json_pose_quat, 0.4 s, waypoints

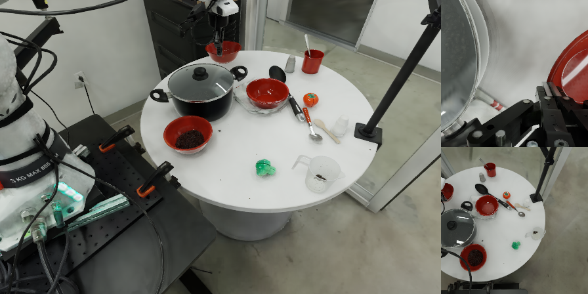R 723 195 123, -1 0 -100, 82 57 -1, 3. Camera 61 -467 594, 45 47 -75, 69 -72 -4
{"arm": {"position": [0.723, 0.195, 0.123], "rotation": [0.004, -0.465, -0.885, 0.004], "gripper": 0.003}}

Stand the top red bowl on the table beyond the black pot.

{"arm": {"position": [0.732, 0.226, 0.087], "rotation": [0.003, -0.500, -0.866, -0.001], "gripper": 0.000}}
